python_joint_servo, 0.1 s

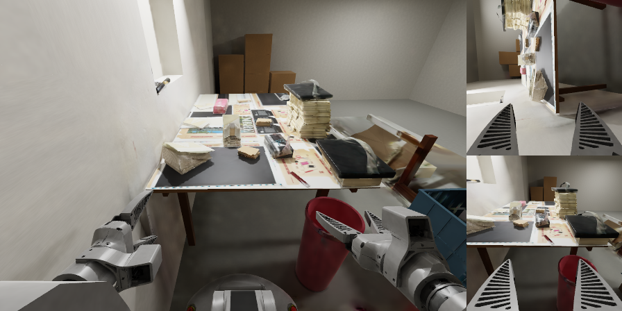R joints -168 -45 22 -163 39 -7 -37, 112 -261 179, 92 0 -38, 0 -100 1, 118. L joints 153 -17 -15 -163 81 -22 -26, 113 251 184, 93 -2 -37, -37 0 -93, 119. Base. Camera -235 26 576, 86 1 -51, 0 -100 -1
right.servo_j([-2.935, -0.780, 0.382, -2.842, 0.689, -0.128, -0.644])
right.gripper.move(0.118)
left.servo_j([2.669, -0.301, -0.254, -2.848, 1.406, -0.383, -0.450])
left.gripper.move(0.119)
base.move(0.000, 0.000, 0.000)

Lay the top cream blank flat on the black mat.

base.move(0.008, -0.005, 0.000)
